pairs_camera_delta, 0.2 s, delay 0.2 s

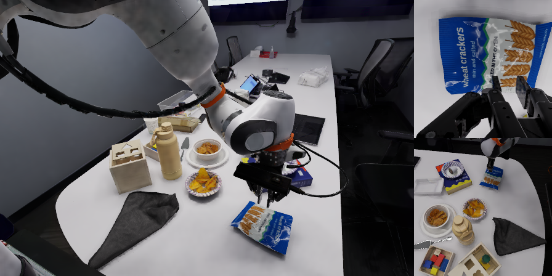R 178 197 632, 5 87 50, -82 -25 51, 25. Camera 620, -6 -85 -52

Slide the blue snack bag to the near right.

position x=+9 y=+29 z=-3 rotation rx=+1.2 ry=+1.8 rz=+1.0 grip=+1
